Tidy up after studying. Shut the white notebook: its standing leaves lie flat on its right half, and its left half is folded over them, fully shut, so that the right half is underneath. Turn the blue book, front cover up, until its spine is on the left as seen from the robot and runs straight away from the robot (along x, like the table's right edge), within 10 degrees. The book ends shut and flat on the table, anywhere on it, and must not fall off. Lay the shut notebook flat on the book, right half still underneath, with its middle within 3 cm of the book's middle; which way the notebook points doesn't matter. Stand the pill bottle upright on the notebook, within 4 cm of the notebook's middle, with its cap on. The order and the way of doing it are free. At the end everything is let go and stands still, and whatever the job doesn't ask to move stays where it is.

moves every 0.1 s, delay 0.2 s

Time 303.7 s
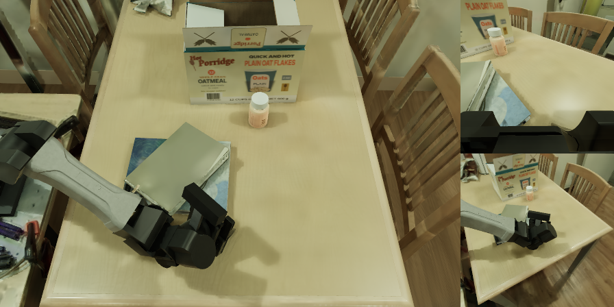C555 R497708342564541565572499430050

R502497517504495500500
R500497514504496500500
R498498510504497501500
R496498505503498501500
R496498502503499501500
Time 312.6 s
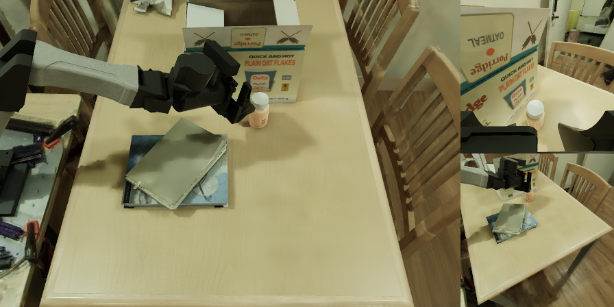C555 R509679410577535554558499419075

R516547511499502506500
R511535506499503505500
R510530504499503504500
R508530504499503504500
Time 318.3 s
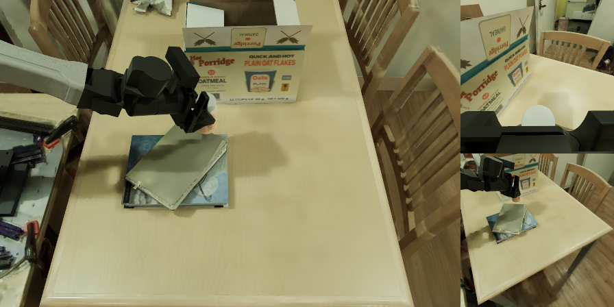C555 R486674393579543543546503412048

R476504467500506497490
R483505476500504497490
R486508480500502497490
R488510484500501497490
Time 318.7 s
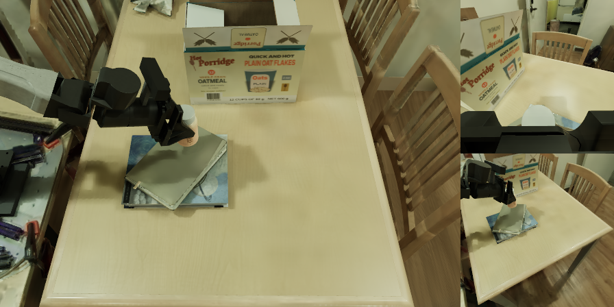C555 R475673383583542537540502408048

R490511487
R496514491
R502514495499499496490
R503515498499498496490
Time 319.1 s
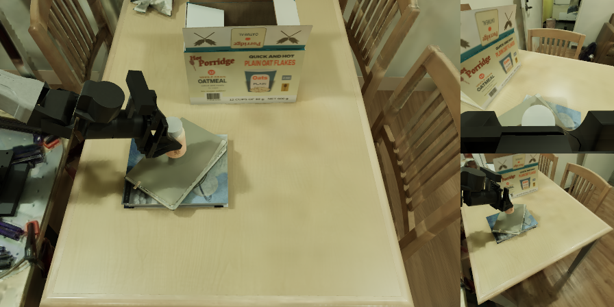C555 R470676378584542534537503407048

R504517498499498497490
R505516497
R506517497
R505520498
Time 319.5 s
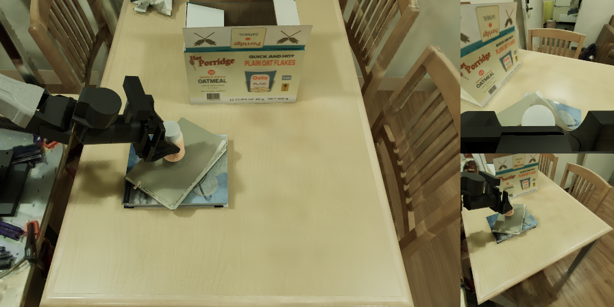C555 R469679378584540535538502407048

R505524498
R504525498
R504522498
R504518498
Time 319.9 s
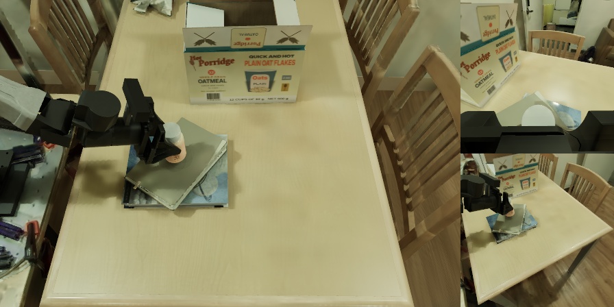C555 R469680377585539535538501407048

R504515498
R504514498
R503515498
R502515498
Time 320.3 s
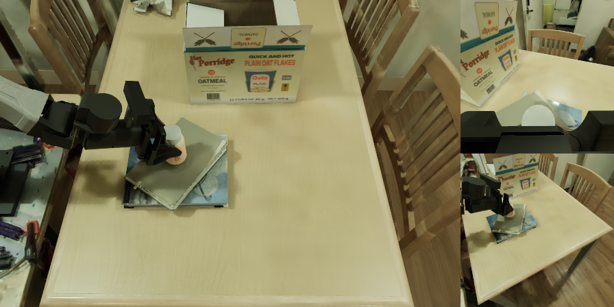C555 R469681377585539535538501407048

R501509499
R501503500
R499503500
R499503500
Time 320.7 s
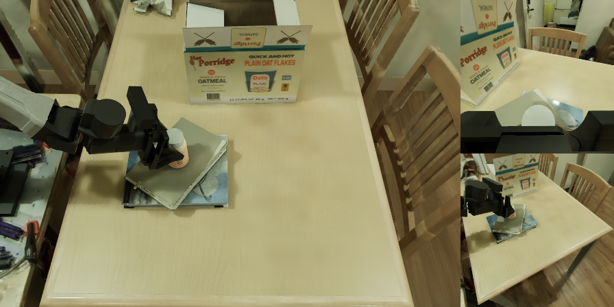C555 R470684377585539536539501408048

R499503500
R499502500
R499502500
R499502500
R499502500
R499502500
R499502500
R499502500500501501528
R499502500500501501528
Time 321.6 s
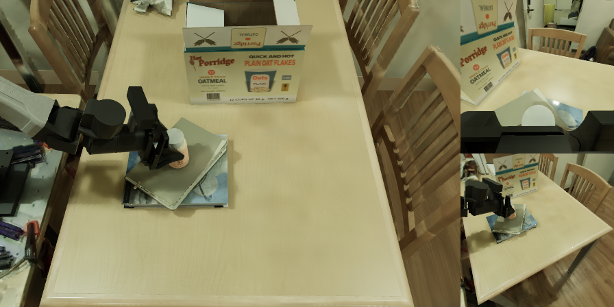C555 R470685377585539536539500408048

R499502500500501501527
R499502500500501501507
hold
hold
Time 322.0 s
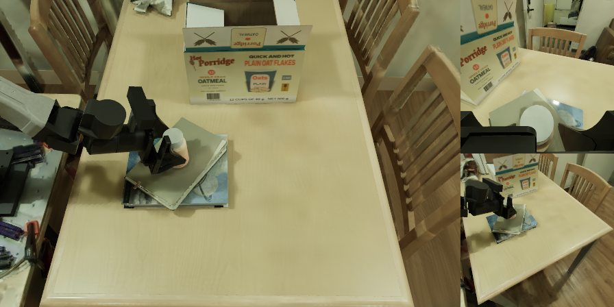C555 R470685377585539536539500408075

R499502500
hold
hold
R487494494
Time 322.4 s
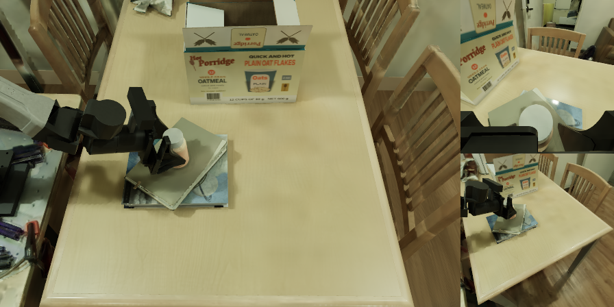C555 R470685377585539535538500407074

R474488489
R475486490
R475472489501499497500
R476464490500497495500
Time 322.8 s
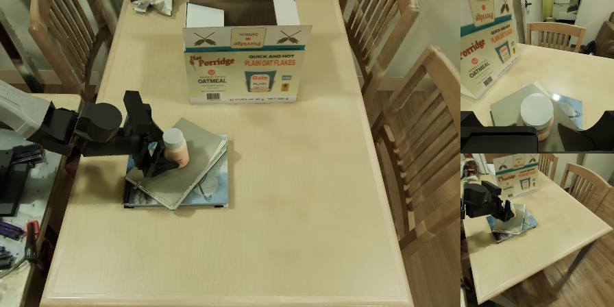C555 R465687375584543534536502407074

R472456491500497497500
R472448492500496497500
R481460497500496498500
R491473501500496498500
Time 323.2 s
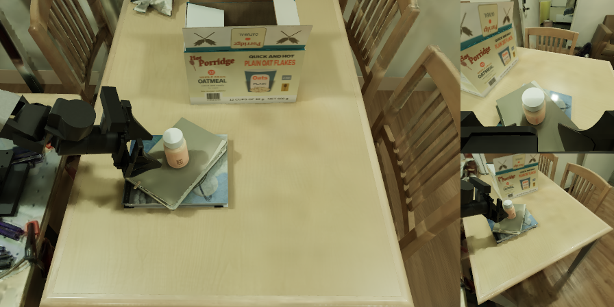C555 R458678371585540533535502406074

R498485503499496499500
R499490502499497499500
R501487502499497497500
R504484501499497496500
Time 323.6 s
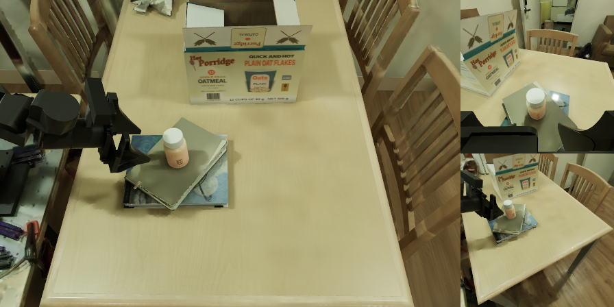C555 R453673370585542534536503407074

R504484501499498495500
R504486500499499496500
R501492500
R501495499
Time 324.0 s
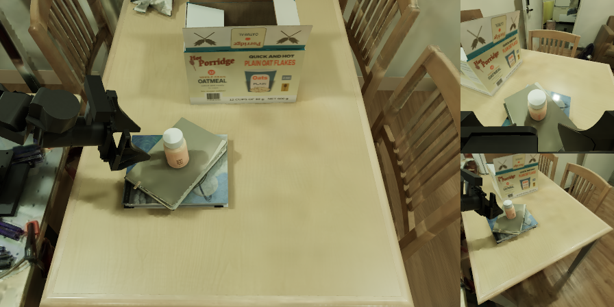C555 R454671370584541535538502407074

R500496500
R501498499
R500499500
R501499500
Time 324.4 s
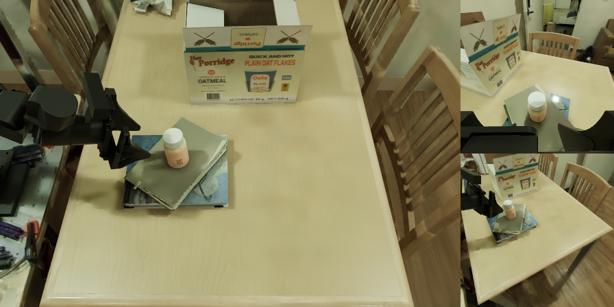C555 R454670370585540535538501408074

hold
hold
hold
hold
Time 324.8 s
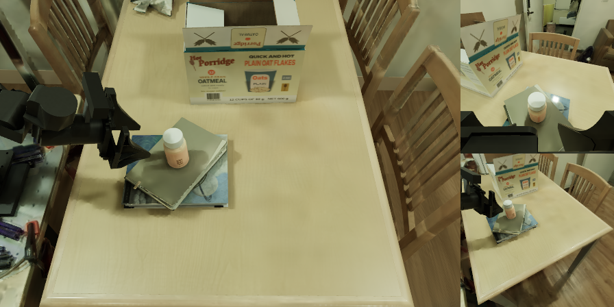C555 R454669370585540535538501408074

hold
hold
hold
hold
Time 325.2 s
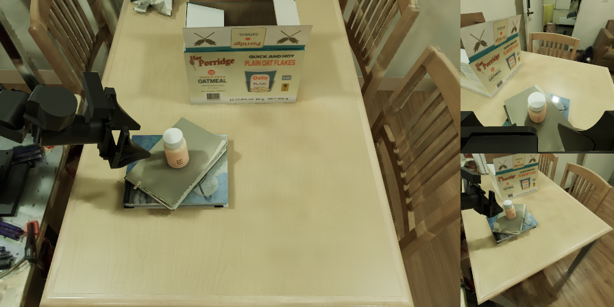C555 R454669370585540535538501408074

hold
hold
hold
hold
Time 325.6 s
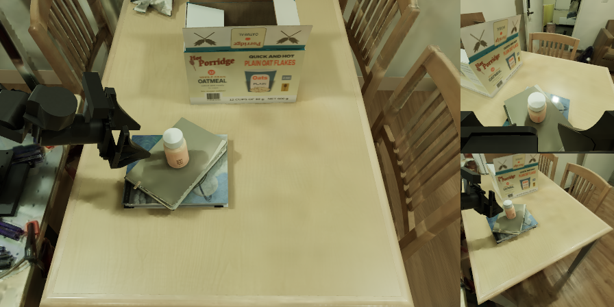C555 R454669370585540535538501408074

done
